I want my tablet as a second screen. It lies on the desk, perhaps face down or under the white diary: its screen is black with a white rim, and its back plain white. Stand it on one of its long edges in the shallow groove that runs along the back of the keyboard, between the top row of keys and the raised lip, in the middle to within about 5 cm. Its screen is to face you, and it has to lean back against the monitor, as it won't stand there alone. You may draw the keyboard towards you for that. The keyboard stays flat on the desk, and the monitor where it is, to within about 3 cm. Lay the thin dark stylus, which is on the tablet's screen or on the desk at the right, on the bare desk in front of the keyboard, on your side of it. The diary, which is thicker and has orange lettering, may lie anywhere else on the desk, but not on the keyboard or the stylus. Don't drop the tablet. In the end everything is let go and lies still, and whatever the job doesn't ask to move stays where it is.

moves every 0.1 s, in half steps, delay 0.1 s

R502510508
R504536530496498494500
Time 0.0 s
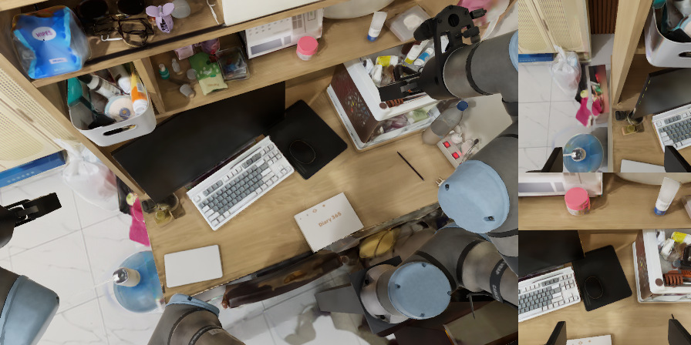C568 R564646360482587546593500536088 L393647294484587546593499536087

R511580563493496486500
R527636598487494477500
R551696625482490471500
R548670605485492477500
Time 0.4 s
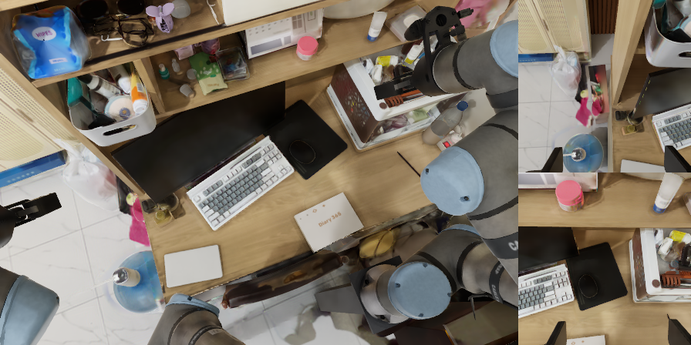C568 R566656368487589543593495537088 L393647294484587546593499536087

R580714611479490475500
R616760603475488475500
R602716578479490479500
R639764564473488478500
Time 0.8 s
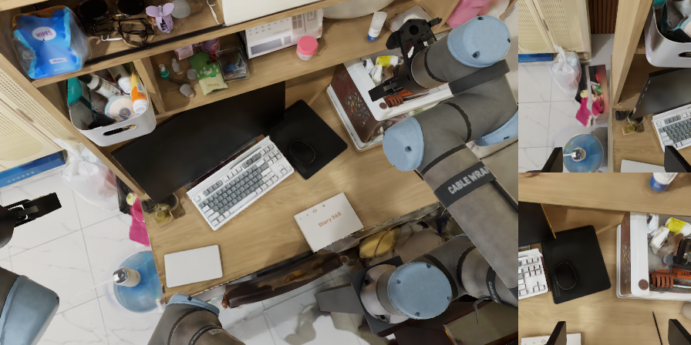C568 R575683382496594534590489542088 L393647294484587546593499536087

R610698538479490485500
R645744518473488484500
R614686504479490489500
R647734480472488490500
